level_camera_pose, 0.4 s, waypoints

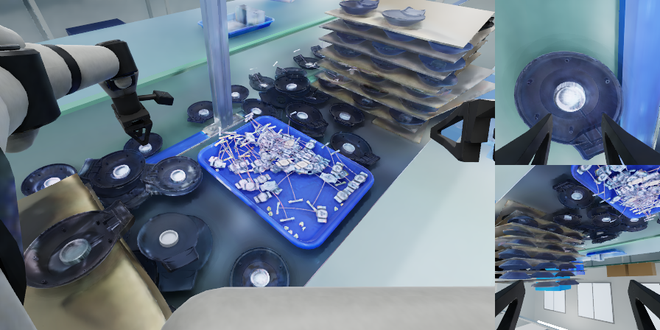R 302 204 261, -5 63 77, -100 -4 -3, 89. L -289 427 521, 1 100 -1, 59 -2 -81, 42. Base. Camera 466, 0 72 70, 100 0 0
R575551315495563577400496497089 L428607380501600499559498419042 B500500500

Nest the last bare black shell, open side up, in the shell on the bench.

L427614380500600499561499421043
